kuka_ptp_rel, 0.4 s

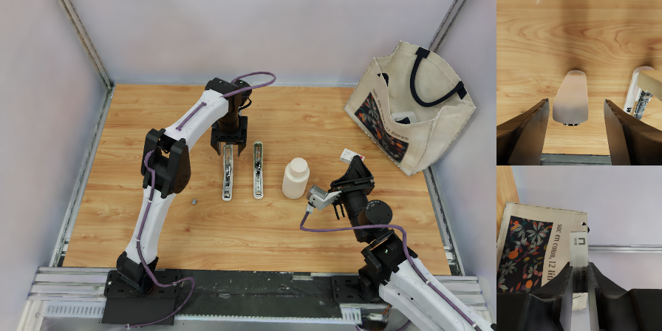R joints 33 27 10 17 20 -90, 269 -245 235, 97 22 -1, 1 0 100, 15. L joints -28 136 127 -76 -4 -28, 394 89 90, 9 2 -100, 0 -100 -2, 54. Camera -174 10 970, 50 2 -86, 2 -100 -1

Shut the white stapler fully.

R: GRIP(11.7)
L: PTP_REL {A1 0.59, A2 4.22, A3 7.06, A4 -3.45, A5 0.60, A6 0.32}
L: GRIP(53.7)
